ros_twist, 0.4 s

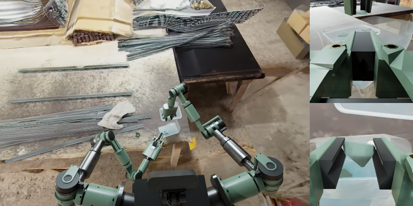R 536 -67 98, 4 3 -100, 18 -98 -2, 28. L 415 -3 79, 85 -51 -12, -51 -86 1, 0. Camera -117 48 1321, 55 -1 -84, -6 -100 -2

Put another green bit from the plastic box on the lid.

right_twist: {linear: {x: 0.240, y: -0.125, z: -0.009}, angular: {x: 0.11, y: -0.42, z: 0.44}}
right_gripper: {position: 0.023}
left_twist: {linear: {x: 0.000, y: 0.000, z: -0.006}, angular: {x: 0.03, y: 0.03, z: -0.01}}
left_gripper: {position: 0.000}
